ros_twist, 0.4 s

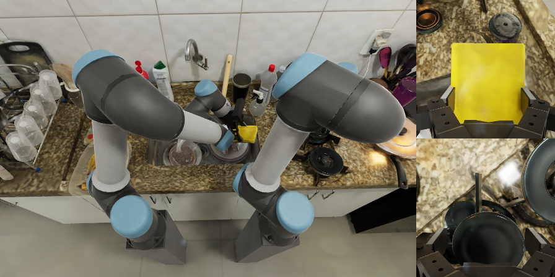R 404 -524 134, -16 -15 -98, -77 63 3, 85. L 380 -144 127, -19 -57 -80, -95 31 0, 65. Camera -177 18 998, 52 -1 -85, -2 -100 0

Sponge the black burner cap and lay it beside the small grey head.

right_twist: {linear: {x: -0.005, y: -0.005, z: -0.035}, angular: {x: 0.01, y: -0.01, z: -0.01}}
right_gripper: {position: 0.085}
left_twist: {linear: {x: 0.000, y: 0.000, z: 0.000}, angular: {x: 0.00, y: 0.00, z: 0.00}}
left_gripper: {position: 0.026}
